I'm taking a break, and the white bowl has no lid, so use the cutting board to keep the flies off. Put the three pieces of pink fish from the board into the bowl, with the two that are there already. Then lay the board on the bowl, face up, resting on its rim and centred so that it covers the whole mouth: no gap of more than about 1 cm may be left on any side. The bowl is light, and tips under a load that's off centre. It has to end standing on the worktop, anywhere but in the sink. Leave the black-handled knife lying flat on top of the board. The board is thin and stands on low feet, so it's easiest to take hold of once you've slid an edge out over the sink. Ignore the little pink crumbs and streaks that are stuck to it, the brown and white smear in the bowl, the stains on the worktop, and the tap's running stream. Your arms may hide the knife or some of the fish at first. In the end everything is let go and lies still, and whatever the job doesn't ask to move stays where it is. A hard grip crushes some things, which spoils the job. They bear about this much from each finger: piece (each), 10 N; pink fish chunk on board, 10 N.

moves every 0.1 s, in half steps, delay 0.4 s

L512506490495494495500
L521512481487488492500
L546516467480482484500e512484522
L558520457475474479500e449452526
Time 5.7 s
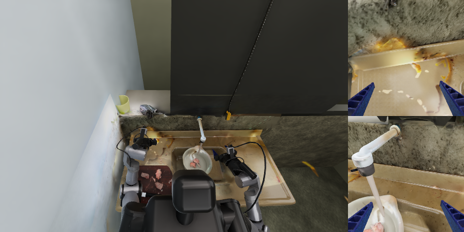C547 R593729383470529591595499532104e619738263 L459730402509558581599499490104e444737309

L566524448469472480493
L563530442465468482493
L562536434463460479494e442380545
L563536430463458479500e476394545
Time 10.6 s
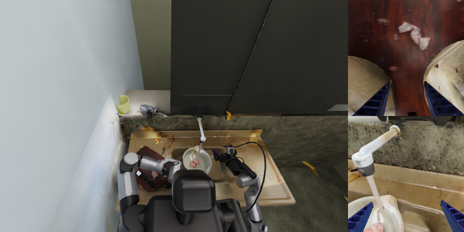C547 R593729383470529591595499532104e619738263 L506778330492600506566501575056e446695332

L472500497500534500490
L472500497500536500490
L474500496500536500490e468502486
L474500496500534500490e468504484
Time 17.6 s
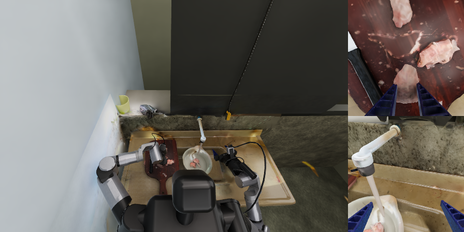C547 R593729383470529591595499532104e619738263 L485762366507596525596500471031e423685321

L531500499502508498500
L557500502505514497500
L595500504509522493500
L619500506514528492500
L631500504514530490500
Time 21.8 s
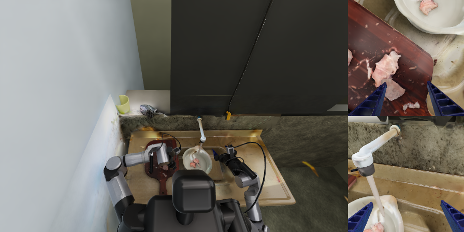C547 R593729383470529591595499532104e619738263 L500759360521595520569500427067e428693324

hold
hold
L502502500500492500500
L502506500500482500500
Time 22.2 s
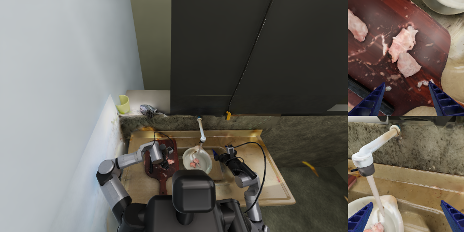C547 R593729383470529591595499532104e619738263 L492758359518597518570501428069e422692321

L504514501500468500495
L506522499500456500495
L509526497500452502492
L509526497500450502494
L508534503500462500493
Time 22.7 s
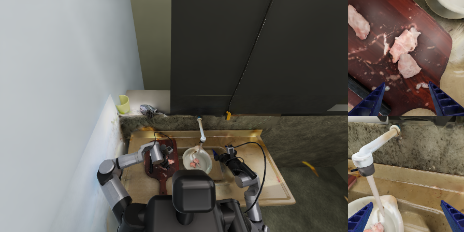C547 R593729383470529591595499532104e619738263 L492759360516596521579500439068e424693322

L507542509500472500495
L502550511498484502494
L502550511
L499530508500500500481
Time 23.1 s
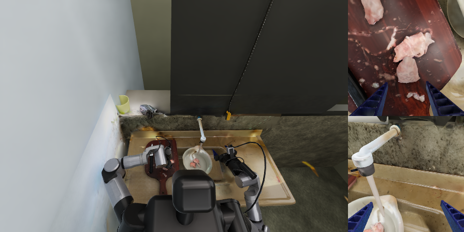C547 R593729383470529591595499532104e619738263 L494765360508596525595500469059e428697324

L498510502500500500483
L498500502502500500490
hold
hold
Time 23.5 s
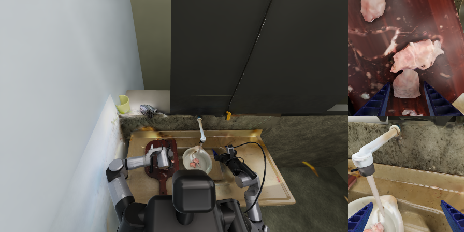C547 R593729383470529591595499532104e619738263 L495774362506597525597500476047e430701325

hold
hold
hold
hold
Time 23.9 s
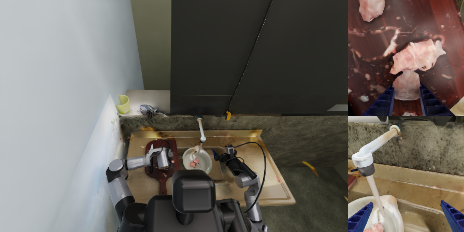C547 R593729383470529591595499532104e619738263 L494774362506596526597501476037e430701325

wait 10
L500500500500500500495
L500500500500500500495
hold
hold
hold
hold
hold
hold
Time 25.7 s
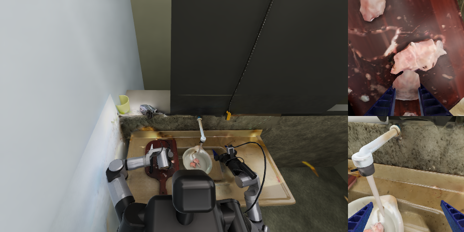C547 R593729383470529591595499532104e619738263 L494774362506596526597501476034e430701324

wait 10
L500500500500500500504
hold
L500500500500500500496
L500500500500500500494
hold
hold
L505474495
L510448491
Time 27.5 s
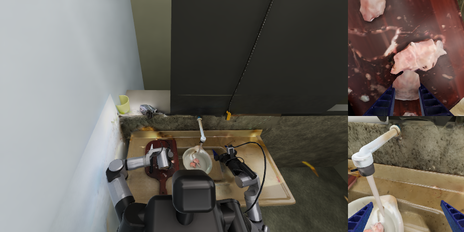C547 R593729383470529591595499532104e619738263 L494774362506596526597501476033e430701325

L515436496
L513442496
L507466497
L504488501
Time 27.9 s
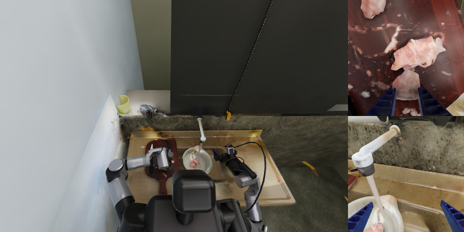C547 R593729383470529591595499532104e619738263 L495769361506597525597501476033e430699325

hold
hold
hold
L522498504502508498500
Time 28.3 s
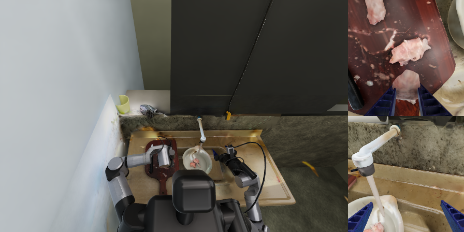C547 R593729383470529591595499532104e619738263 L497762360506596526597501476033e432696326

L544498505505516497500
L579500512510526491500
L601502517514534490500
L615504518514538490500
L619504518514540490500
L621502519516540489500
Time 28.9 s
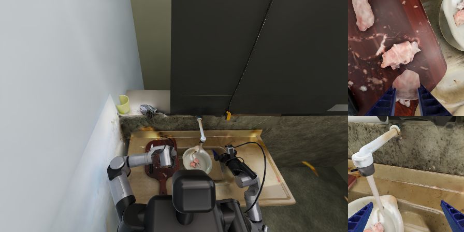C547 R593729383470529591595499532104e619738263 L506762361512595528594499465033e436697328

L619502518516540489500
L615510518514538490500e564532505
L612518523514536490500e567536499
L595542524510526490500
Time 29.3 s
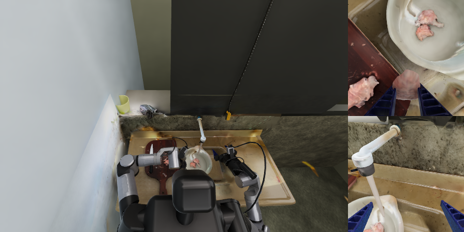C547 R593729383470529591595499532104e619738263 L531762365529590533579497438033e448700331

L576562531508518491500
L548582529505510497500
L531588530502504498500
L520592528500500498500
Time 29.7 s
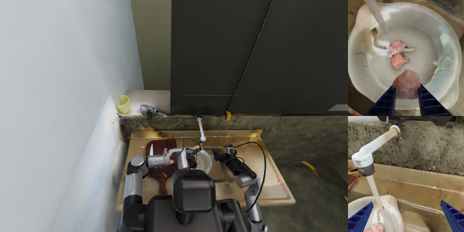C547 R593729383470529591595499532104e619738263 L554766369545583532559500419033e461706332

L515590529
L510574522
L507556515500498500500
L501530508
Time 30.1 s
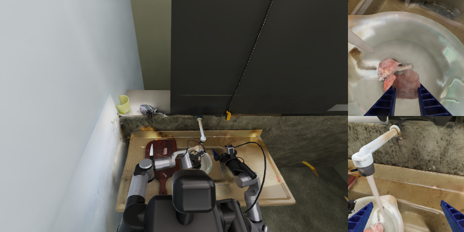C547 R593729383470529591595499532104e619738263 L563782374549581532554500416033e470714329

L498512502
hold
hold
hold
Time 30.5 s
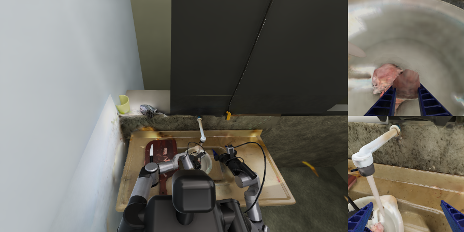C547 R593729383470529591595499532104e619738263 L565794377549581532555500417033e476718326

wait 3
L500500500500500500516
L500500500500500500516
L491478492500502500512
L482456485
L472422477500502502505
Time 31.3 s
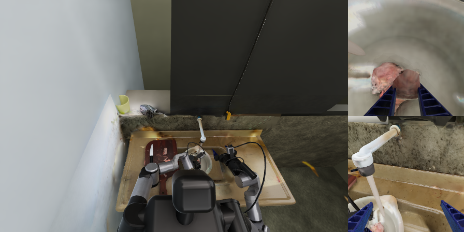C547 R593729383470529591595499532104e619738263 L565794378549581532555500417038e475718327

L467400466500504502500
L455392466499508504507
L443398466499510506505
L419416478498514510507
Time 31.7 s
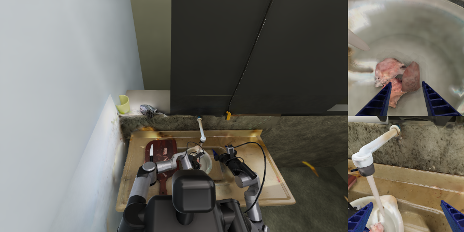C547 R593729383470529591595499532104e619738263 L561786375548582532555500417051e469715328

L401436483496520513505
L385464498495520517505
L381482506493520519500
L377492509493520519505
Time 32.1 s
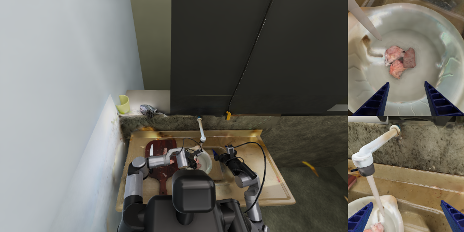C547 R593729383470529591595499532104e619738263 L548767368546585526549501413059e455706331

L378492512493520519500
L383496510493518519500e456492484
L387496511493516517500e462496483
L416498506494512511500
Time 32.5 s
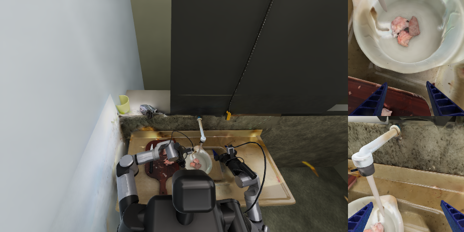C547 R593729383470529591595499532104e619738263 L523762368537592515533502406064e442698330

L440498506496506510500
L471500501497504506500
L489498502
hold
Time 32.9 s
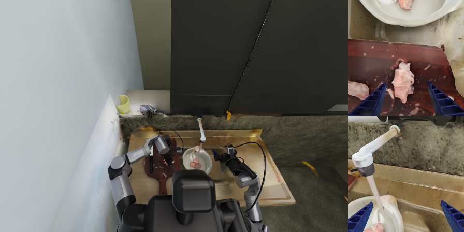C547 R593729383470529591595499532104e619738263 L501761370527596507520501402066e434696328

hold
hold
hold
L504516499
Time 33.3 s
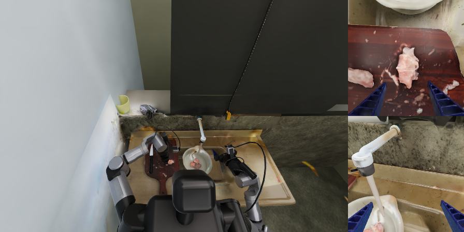C547 R593729383470529591595499532104e619738263 L498761370525597505519501402066e433695327

L508532501
L510550500500498500494
L510556502500498500494
L508548499498500500493
L506538499
L502520500500500500475
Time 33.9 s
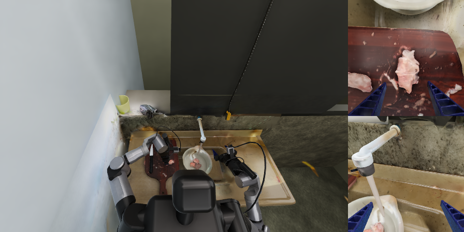C547 R593729383470529591595499532104e619738263 L499766371525597506519501402064e434697327

L500508498500500500477
L500502502500500500487
hold
L507476497
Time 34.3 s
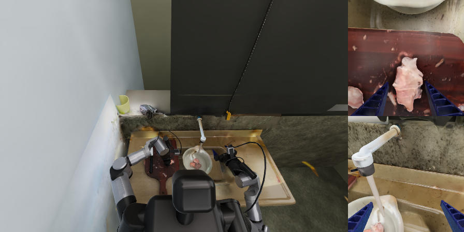C547 R593729383470529591595499532104e619738263 L501774371525597505519500402048e435701327

L513452496
L518440499502500500507
L514446498
L509468497
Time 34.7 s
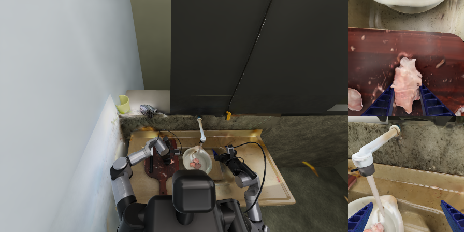C547 R593729383470529591595499532104e619738263 L501773370525597505519500402038e436700328

L502488500e500506500
Le500510498
hold
hold
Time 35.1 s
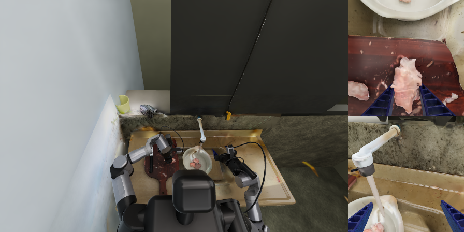C547 R593729383470529591595499532104e619738263 L504763370525597505519501402038e437697329

hold
L531500499501496494500
L561500498504490489500
L600502497507484481500
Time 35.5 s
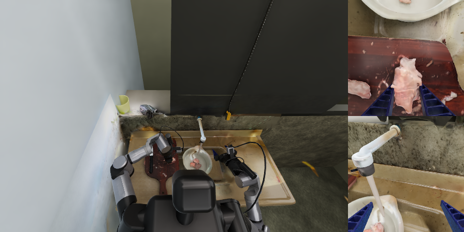C547 R593729383470529591595499532104e619738263 L504763370525597505519501402038e438698329

L622502497508480477500
L633504494508480475500
L633506496508480477500
L624526501506484479500e571552500
L612542511505484481500e572560492
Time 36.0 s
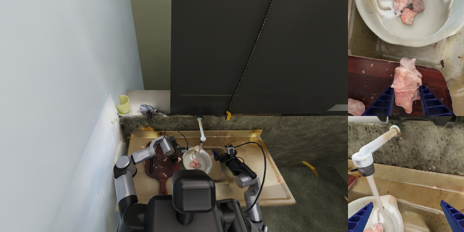C547 R593729383470529591595499532104e619738263 L523763370536592514531502405038e444701330

L584568520502486486500
L567582526502492490500
L541594531501496496500
L531596534
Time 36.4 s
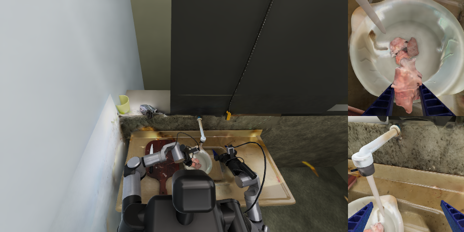C547 R593729383470529591595499532104e619738263 L549767371548584525544501410038e457709330

L519580530500496500500
L512564522
L504534513
L497514504
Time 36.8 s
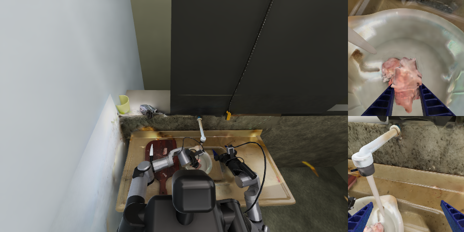C547 R593729383470529591595499532104e619738263 L561784377552581527545501411038e469718328

L498502502
hold
hold
hold
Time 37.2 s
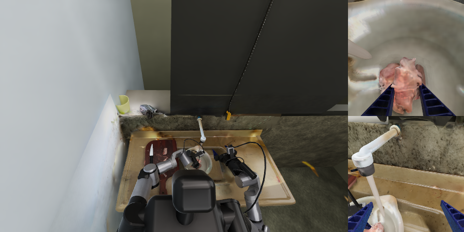C547 R593729383470529591595499532104e619738263 L563791380551581527547501412038e475720326

hold
L500500500500500500516
L500500500500500500516
L489478494500498500510
L480456486498496500500
L468424476500494502500
L461402469500492502500e435460523
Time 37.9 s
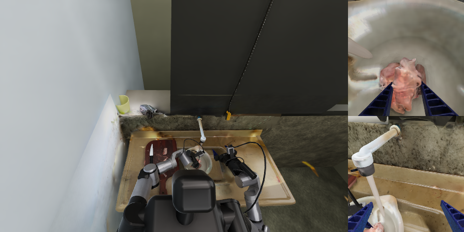C547 R593729383470529591595499532104e619738263 L563792380551581528547500412052e473720326

L450392473498488502500e433452521
L435398477495482503500
L417424500493470505500
L404450518490460509500
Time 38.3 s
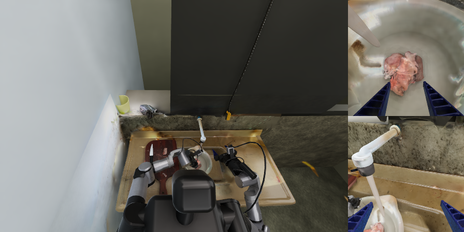C547 R593729383470529591595499532104e619738263 L556778376548583529553499415053e465716328

L397476533488454510500
L400486540488454508500
L398494541486454508500
L393494543486452510500e484494497
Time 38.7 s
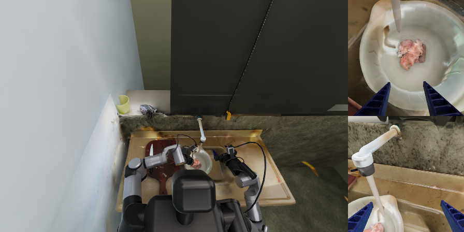C547 R593729383470529591595499532104e619738263 L538764375537587533571496430053e453708331

L395494545486452510500e490492500
L395496543486450508500
L402496538486454508500
L415492534488460508500
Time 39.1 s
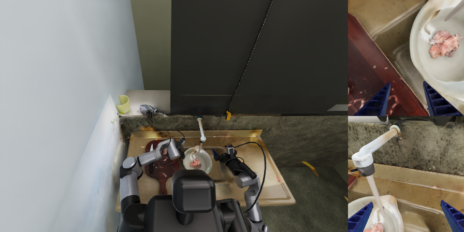C547 R593729383470529591595499532104e619738263 L516762383519592534591496459053e448705331

L439494526493472507500
L458494519495482503500
L480496509498492502500
L491496505
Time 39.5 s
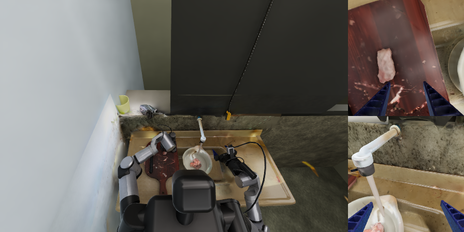C547 R593729383470529591595499532104e619738263 L497762391504596528600499491053e447703331

hold
hold
L499512504
L501528508
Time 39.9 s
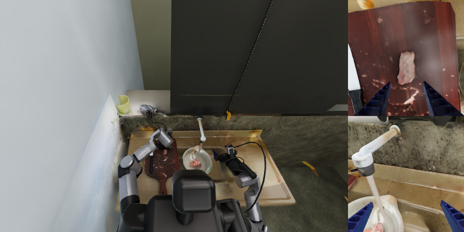C547 R593729383470529591595499532104e619738263 L492762393500597526600500499053e447701331

L500548512500500500493
L500556512498498500493
L498548510498498502492
L499536508
L499518504500500500477
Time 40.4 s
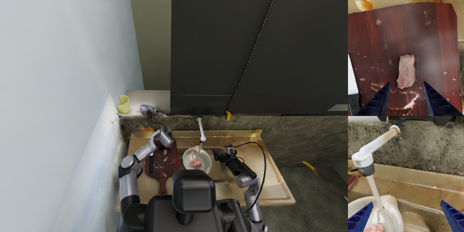C547 R593729383470529591595499532104e619738263 L492766395501596527600500499051e448703331

L498508500500500500479
L500502500500502500488
hold
L507476497
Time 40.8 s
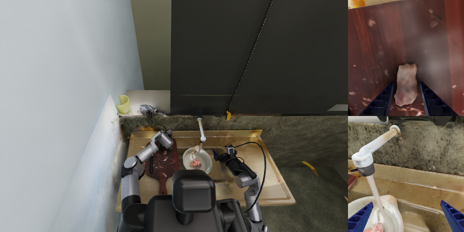C547 R593729383470529591595499532104e619738263 L492774397500597526600500500035e451705331

L513452494
L518438499
L516444499
L508468499
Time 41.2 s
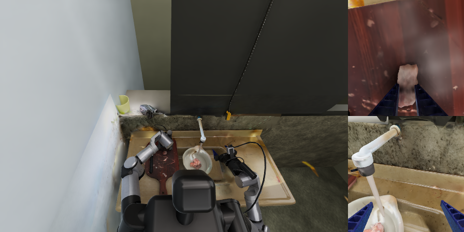C547 R593729383470529591595499532104e619738263 L492773396500597525600500499025e451705331

L504486503
hold
hold
hold
